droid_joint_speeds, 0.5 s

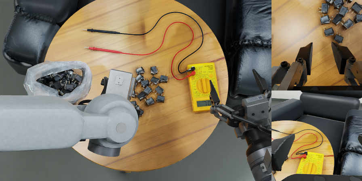R joints -101 75 32 128 12 -13 -2, 418 -211 164, 95 15 -27, 15 -99 -1, 98. L joints -31 -63 91 -115 -142 8 -59, 391 36 71, 28 -9 -96, -31 -95 0, 33. Camera 170 28 1112, 24 -2 -97, -10 -99 0

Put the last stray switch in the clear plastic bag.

[0.00, 0.00, 0.00, 0.00, 0.00, 0.00, 0.00, 0.00, 0.09, -0.15, -0.01, 0.06, 0.00, -0.10, -0.04, 0.66]
